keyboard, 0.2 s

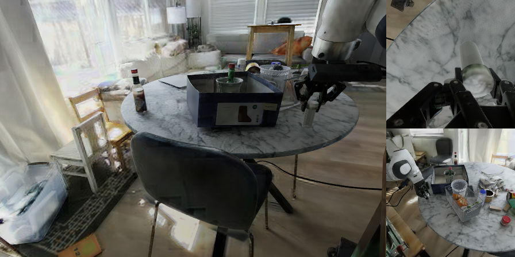R 357 264 602, 4 97 23, -98 0 19, 36. Camera 336, -2 47 88, 100 5 0

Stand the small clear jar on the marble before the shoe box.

> z24
